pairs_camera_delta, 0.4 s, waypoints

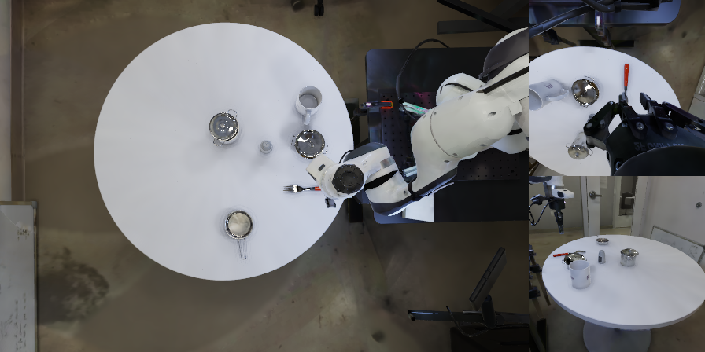R 193 33 1279, 0 7 100, 3 100 -7, 37. Camera 1430, 0 -7 -100

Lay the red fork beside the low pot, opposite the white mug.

done
